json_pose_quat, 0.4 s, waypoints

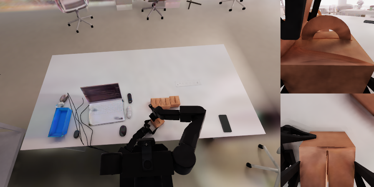R 366 -126 116, -1 0 -100, 54 -84 0, 78. L 322 -111 43, 55 -83 -10, -83 -55 0, 94. Camera 11 21 1311, 45 -1 -89, -6 -100 -2
{"right": {"position": [0.366, -0.126, 0.116], "rotation": [0.001, -0.960, -0.280, 0.006], "gripper": 0.078}, "left": {"position": [0.322, -0.111, 0.043], "rotation": [0.318, 0.653, -0.350, 0.592], "gripper": 0.094}}

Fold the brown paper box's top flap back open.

{"right": {"position": [0.372, -0.122, 0.122], "rotation": [0.005, -0.960, -0.280, -0.003], "gripper": 0.074}, "left": {"gripper": 0.089}}
